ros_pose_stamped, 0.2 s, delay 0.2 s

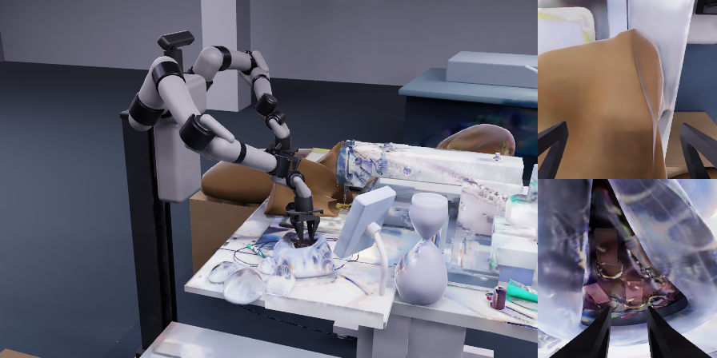R 476 -118 63, 16 -21 -96, 77 63 -1, 28. L 296 180 162, -2 -1 -100, -100 -1 2, 89. Camera 907 -1658 843, -32 88 -34, 94 34 0
right_pose: {position: {x: 0.4762, y: -0.1184, z: 0.0630}, orientation: {x: 0.423, y: 0.897, z: -0.062, w: 0.117}}
right_gripper: {position: 0.0284}
left_pose: {position: {x: 0.2958, y: 0.1799, z: 0.1616}, orientation: {x: 0.709, y: -0.705, z: -0.007, w: 0.011}}
left_gripper: {position: 0.0893}

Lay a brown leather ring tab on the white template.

right_pose: {position: {x: 0.4808, y: -0.1181, z: 0.0417}, orientation: {x: 0.423, y: 0.897, z: -0.061, w: 0.115}}
right_gripper: {position: 0.0281}
